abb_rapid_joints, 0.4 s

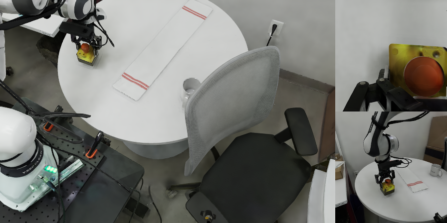R joints 19 45 2 -105 3 132 5, 507 204 62, -32 -4 -95, -21 98 3, 76. Camera -7 -526 1098, 38 23 -90, 51 -86 0
MoveAbsJ [18.7,44.5,1.7,-105.1,3.2,132.0,5.5], vmax, fine, tool0;
g_MoveTo 75.6;

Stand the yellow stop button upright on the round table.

MoveAbsJ [20.5,49.4,1.1,-101.5,2.1,132.0,7.4], vmax, fine, tool0;
g_MoveTo 35.5;
